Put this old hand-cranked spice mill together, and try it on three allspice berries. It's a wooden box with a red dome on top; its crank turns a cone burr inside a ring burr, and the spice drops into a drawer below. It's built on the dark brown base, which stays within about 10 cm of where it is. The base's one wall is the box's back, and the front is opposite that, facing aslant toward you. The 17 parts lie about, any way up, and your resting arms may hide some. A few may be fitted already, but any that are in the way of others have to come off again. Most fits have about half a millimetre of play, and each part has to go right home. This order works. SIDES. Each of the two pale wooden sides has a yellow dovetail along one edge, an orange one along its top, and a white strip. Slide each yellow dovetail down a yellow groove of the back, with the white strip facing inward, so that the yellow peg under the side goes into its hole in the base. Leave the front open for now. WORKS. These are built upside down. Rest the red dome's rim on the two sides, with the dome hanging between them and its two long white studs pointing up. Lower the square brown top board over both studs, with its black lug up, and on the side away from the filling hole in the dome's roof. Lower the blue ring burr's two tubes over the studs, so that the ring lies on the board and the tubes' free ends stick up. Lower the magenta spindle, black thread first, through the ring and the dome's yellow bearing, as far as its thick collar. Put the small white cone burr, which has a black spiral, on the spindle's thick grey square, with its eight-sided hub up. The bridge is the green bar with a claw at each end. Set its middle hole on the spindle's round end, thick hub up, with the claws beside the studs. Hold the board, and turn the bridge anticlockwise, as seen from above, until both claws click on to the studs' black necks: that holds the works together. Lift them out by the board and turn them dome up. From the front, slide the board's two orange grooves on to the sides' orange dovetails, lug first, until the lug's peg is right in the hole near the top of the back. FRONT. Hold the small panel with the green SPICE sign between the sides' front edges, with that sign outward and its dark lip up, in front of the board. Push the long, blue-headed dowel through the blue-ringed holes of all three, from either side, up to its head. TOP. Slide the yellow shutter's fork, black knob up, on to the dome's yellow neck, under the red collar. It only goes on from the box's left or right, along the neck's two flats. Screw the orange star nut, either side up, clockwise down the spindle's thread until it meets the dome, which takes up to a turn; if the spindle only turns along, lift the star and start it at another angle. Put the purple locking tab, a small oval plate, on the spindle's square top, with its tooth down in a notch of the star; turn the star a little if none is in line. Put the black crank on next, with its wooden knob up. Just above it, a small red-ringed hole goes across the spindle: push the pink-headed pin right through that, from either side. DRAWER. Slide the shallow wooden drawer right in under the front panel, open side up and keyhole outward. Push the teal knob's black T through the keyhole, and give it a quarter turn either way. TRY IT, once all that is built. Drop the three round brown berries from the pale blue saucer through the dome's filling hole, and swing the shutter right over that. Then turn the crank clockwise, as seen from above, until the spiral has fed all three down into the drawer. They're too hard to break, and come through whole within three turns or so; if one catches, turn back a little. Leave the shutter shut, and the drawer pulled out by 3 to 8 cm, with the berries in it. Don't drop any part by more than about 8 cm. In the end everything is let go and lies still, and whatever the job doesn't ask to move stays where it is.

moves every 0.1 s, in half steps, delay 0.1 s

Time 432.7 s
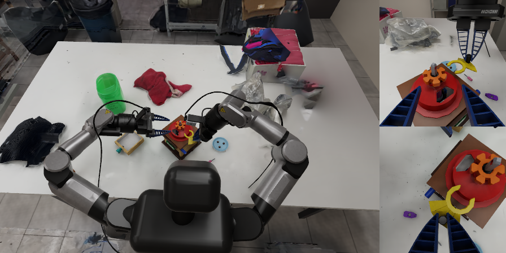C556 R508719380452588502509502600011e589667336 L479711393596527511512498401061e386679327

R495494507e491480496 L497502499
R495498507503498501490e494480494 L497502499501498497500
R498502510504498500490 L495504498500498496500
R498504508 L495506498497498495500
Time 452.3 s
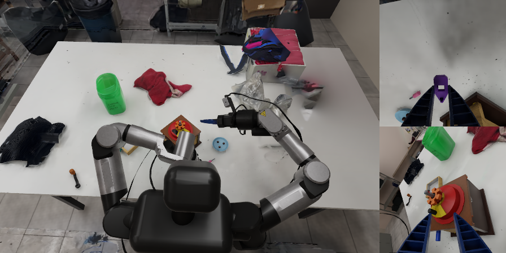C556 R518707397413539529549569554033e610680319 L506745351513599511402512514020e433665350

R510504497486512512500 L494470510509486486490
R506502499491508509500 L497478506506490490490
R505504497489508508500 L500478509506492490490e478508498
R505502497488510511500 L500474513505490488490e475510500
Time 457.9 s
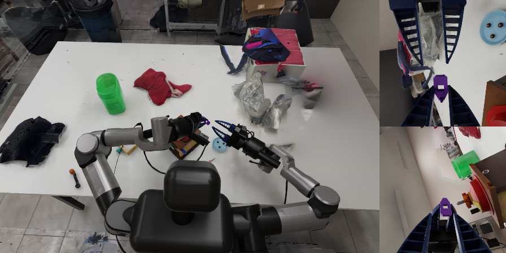C556 R531708394418491557468589467033e619695298 L522708399565551556462586466020e413680349

R502500499496500505500 L506496506
R502500499497500506500 L506498506500498496490
L506496506
L504498503
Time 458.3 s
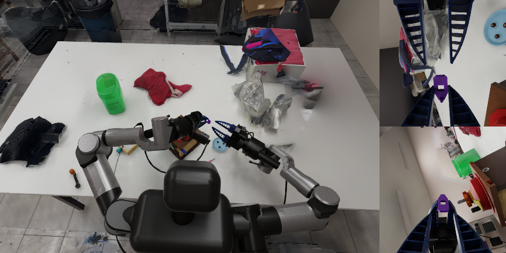C556 R531708394418490556466588466033e619696298 L523708400566549557464587466020e413681350

hold
hold
hold
hold
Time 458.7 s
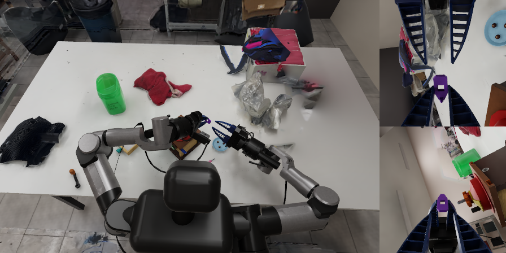C556 R531708394418490557465587466033e619696298 L523708401566549557465587465020e413681350

hold
R496500505
R490500507
R487500509
R489500508
R490500507497500499500
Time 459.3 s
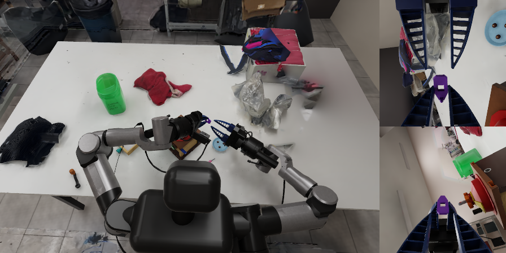C556 R529708395418489557465587466033e619697300 L523707401566549557465587465020e413681350

R490500507
R489500506
R491500505
R495502503
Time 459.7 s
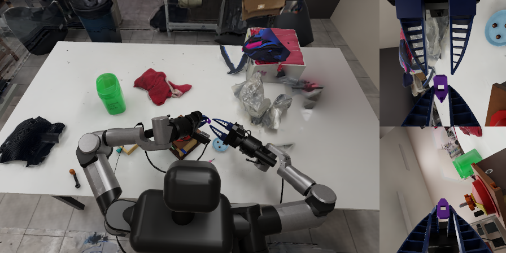C556 R528708397418490557465587465033e618698301 L523707401566549557465587465020e413681350

R495502503
R494502506
R492500506
R490502507
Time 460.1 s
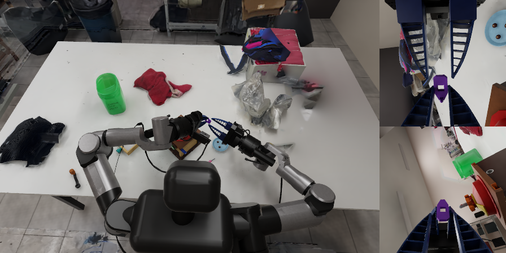C556 R527708397418490557465587465033e618699302 L523707401566549557465587465020e413681350

R491502505
R491500505
R491500505
R493500504
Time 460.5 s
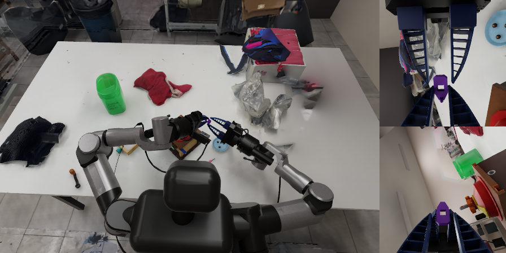C556 R525708398418490557465587465033e618700303 L523707401566549557465587465020e413681350

R496502502
hold
R498504501500500500466
R498502501500500500466
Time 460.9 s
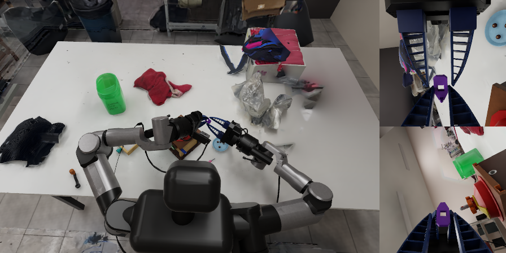C556 R525708399418490557465587465026e617700304 L523707401566549557465587465020e413681350

R500502500499500498480
R500502500499500498481
R501502502500500500481
hold
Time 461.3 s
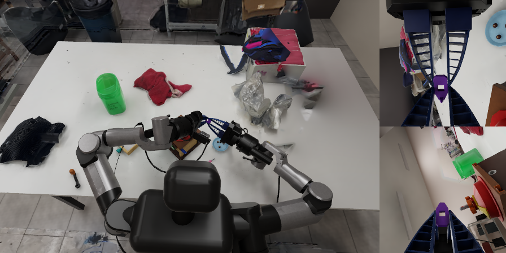C556 R524708399418490557465587465019e617700304 L523707401566549557465587465020e413681350

hold
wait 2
L500500500500500500514
L500500500500500500513
L500500500500500500511
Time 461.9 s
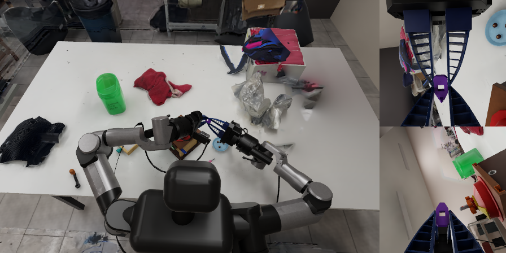C556 R525708399418490557465587465019e617700304 L523707401566549557465587465025e413681350

R496498497
R496498497
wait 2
L493496495
L488492490
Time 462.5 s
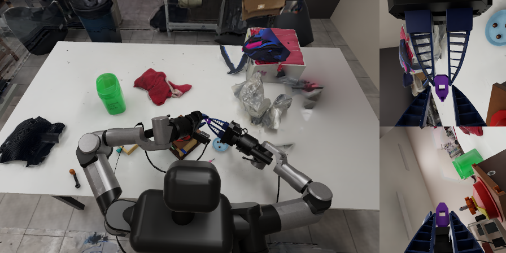C556 R524708399418490557465587465019e617700304 L523707400566549557465587465031e413681350

L485488490
L486490491
L487492493
L487492493
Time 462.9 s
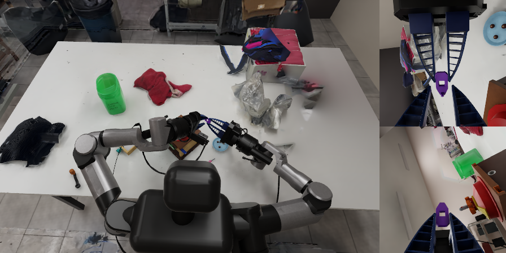C556 R524708399418490557465587465019e617700304 L521706398566549557465587466031e411680348

L490494494
L491494496
L491496496
L491494496
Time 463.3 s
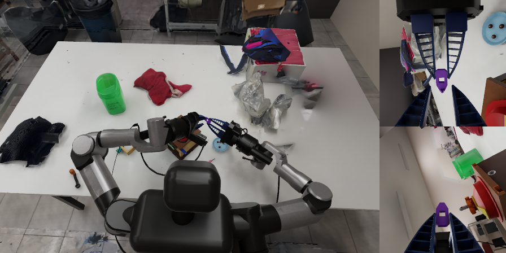C556 R524708399418490557465587465020e617700304 L520704397566549557465587465031e409679347

L491494496
L491494496
L491496496
L491496496
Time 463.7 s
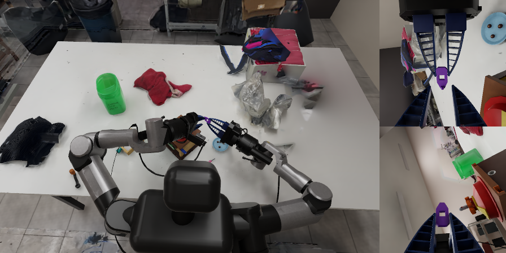C556 R524708399418490557465587465020e617700304 L519704396566549557465587466031e408678347

L492494498
L492494498
L491496496
L491496496
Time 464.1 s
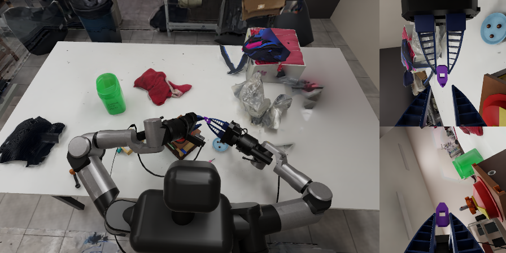C556 R524708399418490557465587465020e617700304 L517703395566549557465587465031e407677346

L491496496
L493496499
L496498500
hold
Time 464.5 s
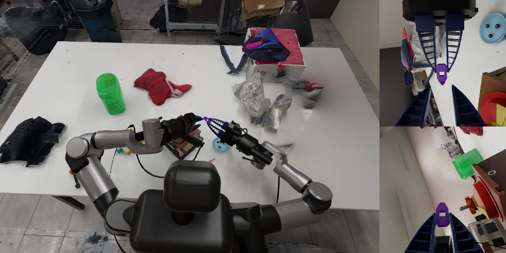C556 R524708399418490557465587465020e617700304 L516702394566549557465587465031e406677345

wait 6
R496492500511498487490 L491496500495498496500
R491484500522498477490 L484492499492494493500
R488478502529498473490 L480490501491492491500
R485482501529498473490 L480492501490494490500
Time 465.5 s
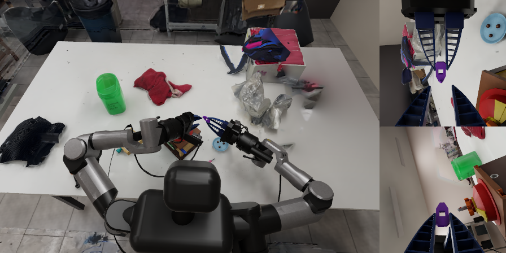C556 R523706399417493555475593474020e617698305 L514701394566549557469587462031e404677343

R484482499527498474490 L478494501488494490500
R481484499527496474490 L478496501488492490500
R479486500529496473490 L478496501491492491500
R479486500529496473490 L475500500489494492500
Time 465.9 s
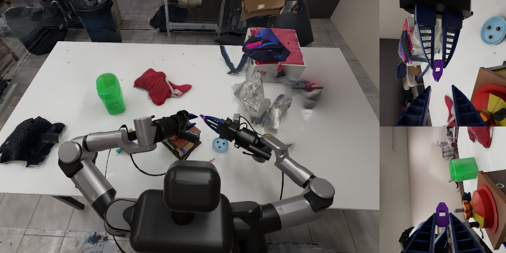C556 R520703399415498552493600493020e617694307 L510699394566549557477586454031e400676340

R479488500528496476490 L473502501488494490500
R477488499530494475490 L471500502490494490500
R478492501528494476490 L470504500489494492500
R478492501526494477490 L470506500489492492500
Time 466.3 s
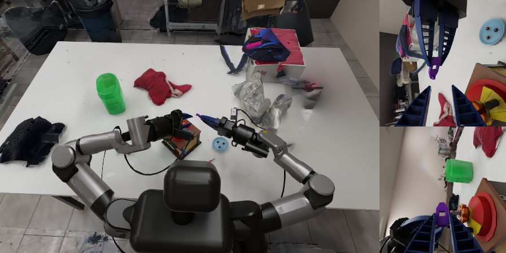C556 R515701399413503550511598514020e616691310 L504699394567549556484583446031e396677337

R485494501518496486490 L482504500494496494500e486512491
R485494501518496486490 L482504500494496494500e485514490
R480498501524494481490 L478506501489494492500
R485494501518496486490 L482506500493496495500
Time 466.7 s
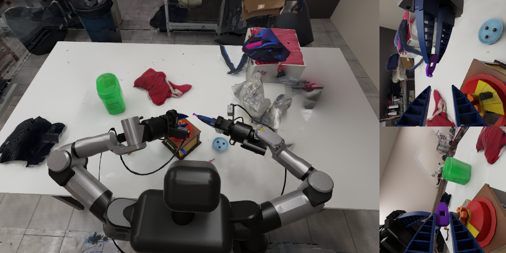C556 R512700399412507547523593529020e615689312 L499700394567549556490580441031e392678334

R485494501518496486490 L480504501493496495500
R482498500524494481490 L475506500492496493500
R484496499518494486490 L479506502494496494500
R485496501518494488490 L480508501493496495500
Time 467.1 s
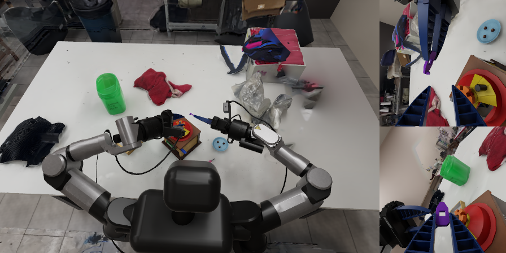C556 R508699399411510545531585543020e613687315 L495700395567549556496578437031e389678330

R480498501525494482490 L477508499492494493500
R484498499518496486490 L480506501493494495500
R484496499518494486490 L479508500493496495500
R479500500525492482490 L476508501492496493500
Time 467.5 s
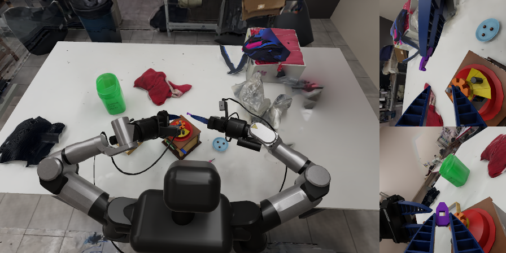C556 R505699399411513543537575555020e612686317 L491702394567549555501574433031e386678326

R485498501518494488490e491502514 L479508502493494495500
R485500501518494486490 L480508501492494493500
R483500502525492482490 L478508501492494493500
R484496499518492488490 L480508501493496495500
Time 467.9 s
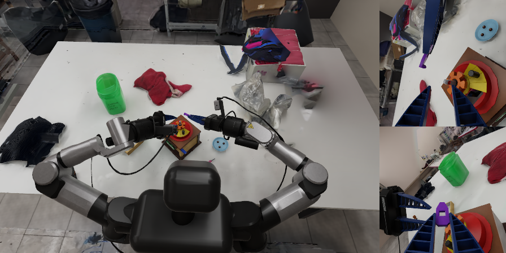C556 R501699399410516541542560568020e610685320 L486703395567549555507570429031e384677322

R486500499518492488490 L482508500494496494500
R485504501525492482490 L477510503492494493500
R487502500516494487490 L480512501493496495500
R488502499517492489490 L483510502493496495500
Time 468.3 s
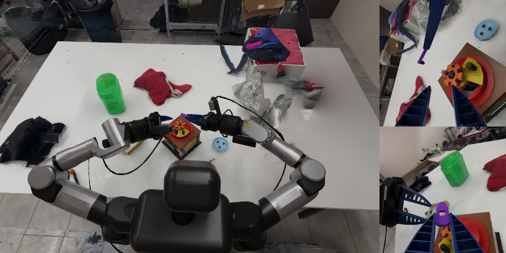C556 R498699399410519539543545578020e608684322 L483705394568549555511567426031e382677318

R488504502520492487490 L481512503492494493500
R488504502518492488490 L481510503493494495500
R489504501518492488490 L483512502493496495500
R491506500517494489490 L485512501494496494500
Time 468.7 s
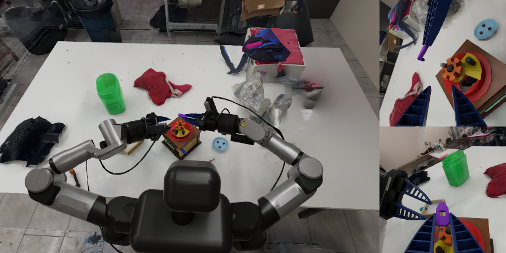C556 R496700399409522536542531586020e607683325 L479706394568549554516562424031e381676315

R491506500515494490490 L484514504493494495500
R493506499513494491490 L488512502494496497500
R494506501513494491490 L489510501495498496500
R494506501511494492490 L489510501495496496500
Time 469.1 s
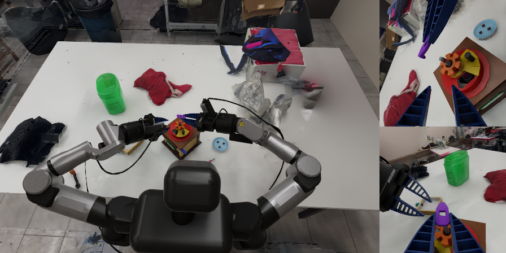C556 R494701398409524535539519590020e605683326 L477708395568549554520559422031e380676313

R496506500510494493490 L490510503494496497500
R496506502510496493490 L492510502
R496504502511496494490 L490510503496496497500
R496504502509496495490e498512505 L492508502496496497500
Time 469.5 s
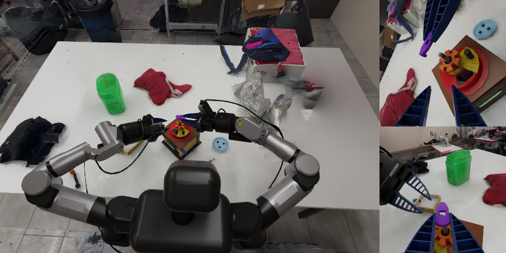C556 R493702398409526533537510593020e604684327 L475710395568549554522556421031e380676312

R498508501507498496490 L494508501496498497500
R500508500 L496508500
R500510500503498496490 L494508501496498497500
R499508503504498495490 L492506502
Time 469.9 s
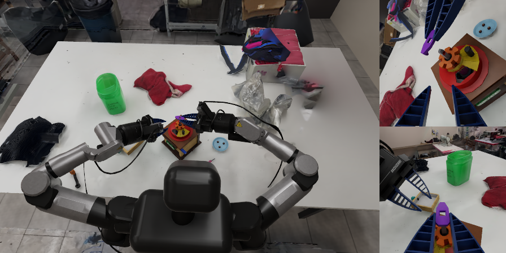C556 R492703398409526533535505593020e604685328 L475711395568549554524555420031e379675311

R499508503505498497490 L492508502496496497500
R498508501505498497490 L493508504496496497500
R501512502505498497490 L494508501496498497500
R501510502 L494506501
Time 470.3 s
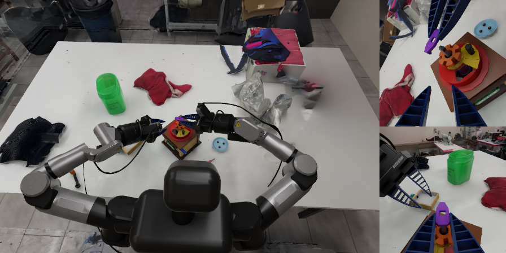C556 R492705398409527532533501594020e604686328 L473712395568549554526552419031e379675310

R501506502 L495504503
L497504504
L497502504
hold
hold
